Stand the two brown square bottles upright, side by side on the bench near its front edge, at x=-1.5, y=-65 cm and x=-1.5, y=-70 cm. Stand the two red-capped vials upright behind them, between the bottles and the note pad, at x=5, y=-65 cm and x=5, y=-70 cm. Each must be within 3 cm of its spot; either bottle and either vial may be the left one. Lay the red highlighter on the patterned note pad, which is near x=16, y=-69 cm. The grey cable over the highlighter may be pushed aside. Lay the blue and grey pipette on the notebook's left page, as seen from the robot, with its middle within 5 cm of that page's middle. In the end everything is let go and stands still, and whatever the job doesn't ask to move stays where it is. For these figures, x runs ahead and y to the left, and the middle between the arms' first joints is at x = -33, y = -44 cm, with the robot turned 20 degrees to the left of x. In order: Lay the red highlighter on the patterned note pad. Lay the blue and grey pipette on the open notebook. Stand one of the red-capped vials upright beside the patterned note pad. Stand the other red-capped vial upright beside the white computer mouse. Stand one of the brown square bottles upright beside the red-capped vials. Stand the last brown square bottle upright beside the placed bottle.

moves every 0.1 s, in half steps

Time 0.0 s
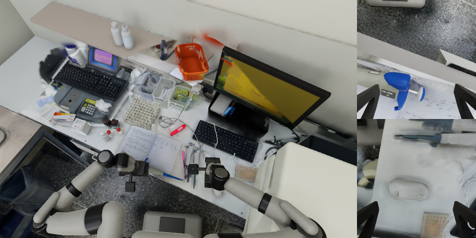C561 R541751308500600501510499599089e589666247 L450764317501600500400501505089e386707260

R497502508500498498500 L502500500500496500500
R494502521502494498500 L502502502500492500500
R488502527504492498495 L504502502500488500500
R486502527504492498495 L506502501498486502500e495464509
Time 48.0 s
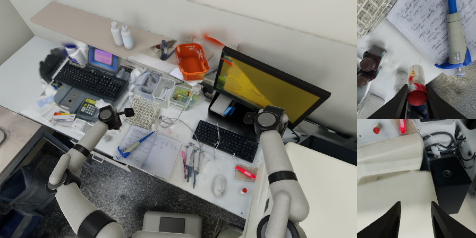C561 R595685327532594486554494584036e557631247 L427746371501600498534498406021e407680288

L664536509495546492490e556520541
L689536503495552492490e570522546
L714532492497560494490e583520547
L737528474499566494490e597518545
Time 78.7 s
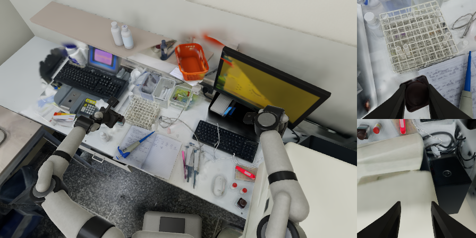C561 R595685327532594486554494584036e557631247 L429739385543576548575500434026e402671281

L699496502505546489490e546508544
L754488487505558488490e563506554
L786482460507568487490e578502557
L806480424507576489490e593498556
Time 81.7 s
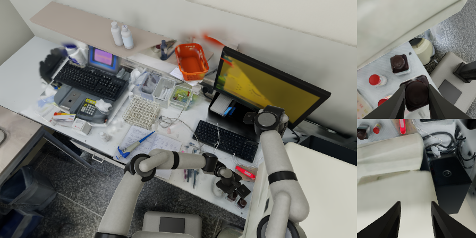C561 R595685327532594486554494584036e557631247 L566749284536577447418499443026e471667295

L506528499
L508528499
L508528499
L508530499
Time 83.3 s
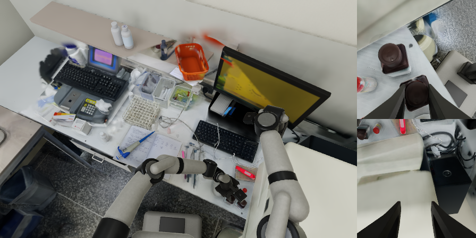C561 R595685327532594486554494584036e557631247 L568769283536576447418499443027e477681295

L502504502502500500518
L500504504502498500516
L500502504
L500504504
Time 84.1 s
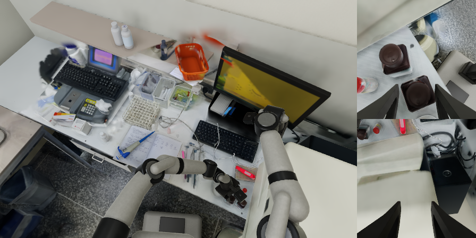C561 R595685327532594486554494584036e557631247 L568769283537577447418500443043e476680295

L493456507
L487434511
L474424522500498500508
L458426528500500502508
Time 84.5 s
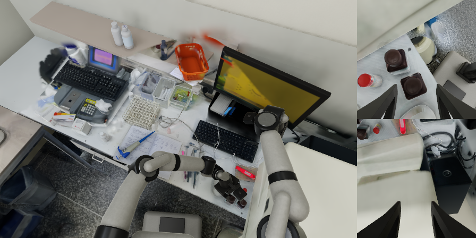C561 R595685327532594486554494584036e557631247 L564757284536577447417500444048e471672296

L451428533500498502511
L453424530500498500508
L464436523500498500507
L476450518
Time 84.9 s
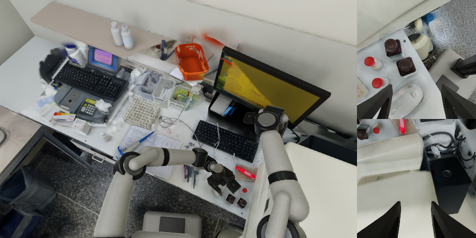C561 R595685327532594486554494584036e557631247 L556746290536577448418499442059e463662295

L489472507
L498484498
L501490494
L504490496
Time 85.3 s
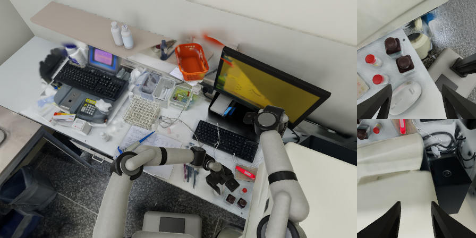C561 R595685327532594486554494584036e557631247 L554744290536578448418499442059e461660295

L504490498
L504490500
L502494500
hold
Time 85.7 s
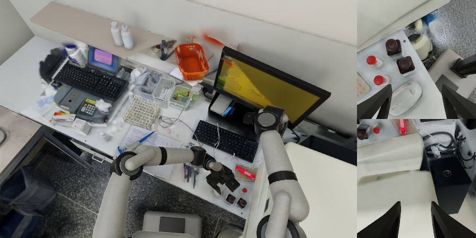C561 R595685327532594486554494584036e557631247 L555743290536577448418499442059e461660295

hold
hold
hold
hold
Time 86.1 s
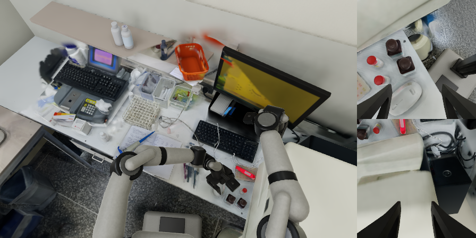C561 R595685327532594486554494584036e557631247 L555743290536577448418499442059e461660295

hold
hold
hold
hold
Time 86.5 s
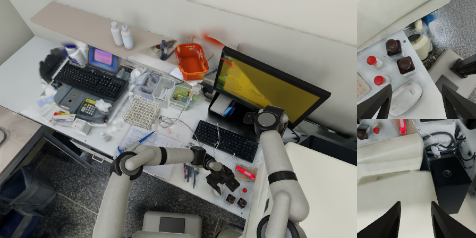C561 R595685327532594486554494584036e557631247 L555743290536577448418499442059e461660295

hold
hold
hold
hold
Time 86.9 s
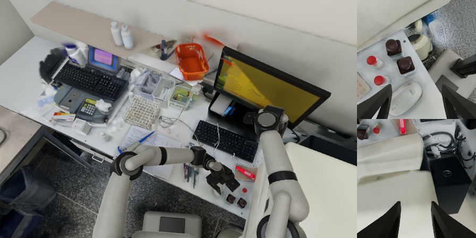C561 R595685327532594486554494584036e557631247 L555743290536577448418499442059e461660295

done
